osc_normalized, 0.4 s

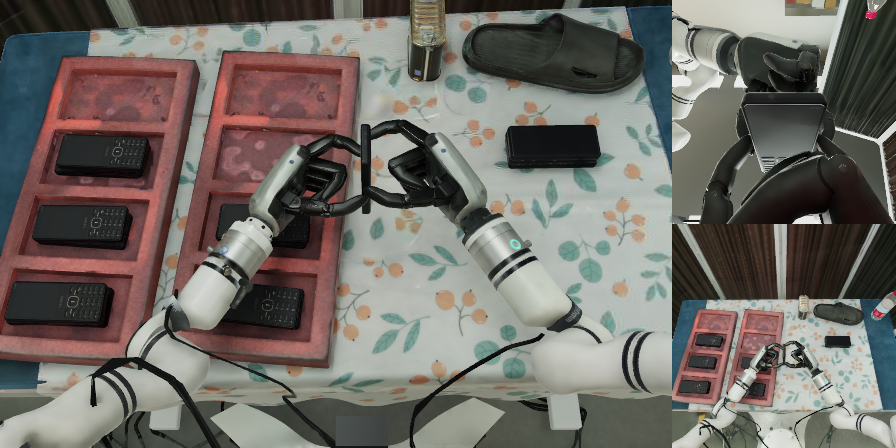R 412 -8 185, 0 85 53, 100 0 0, 65, tips -37 85 126, -51 139 138, -41 82 79, -53 83 61, -69 81 50. L 414 5 158, 1 -87 50, 100 1 0, 54, tips 35 86 122, 58 130 138, 53 77 89, 60 78 64, 75 77 52. Camera 1 -3 890, 43 5 -90, 2 -100 -4

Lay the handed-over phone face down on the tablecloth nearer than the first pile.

[-0.001, 0.002, -0.002, 0.000, 0.000, 0.000, -0.37, 0.000, 0.000, 0.000, 0.000, 0.000, 0.000, 0.000, 0.000, 0.000, 0.000, 0.000, 0.000, 0.000, 0.000, 0.000, 0.000, 0.000, 0.000, 0.000, 0.000, 0.000, 0.29, 0.000, 0.000, 0.000, 0.000, 0.000, 0.000, 0.000, 0.000, 0.000, 0.000, 0.000, 0.000, 0.000, 0.000, 0.000]
